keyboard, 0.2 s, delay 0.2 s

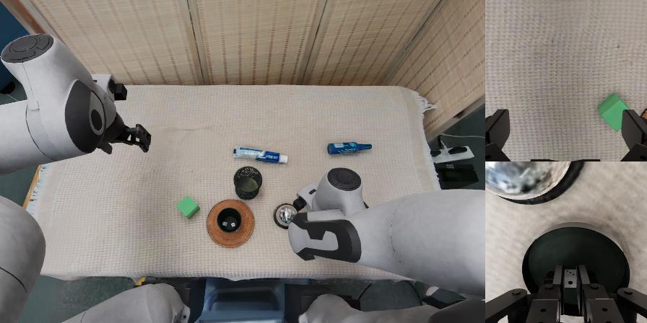R 220 849 96, 3 97 -24, 81 12 57, 10. L -299 598 277, 0 100 -1, 100 0 4, 85. Camera 876, -1 93 37, 100 1 0

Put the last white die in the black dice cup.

R> a4 r35 e1 x10
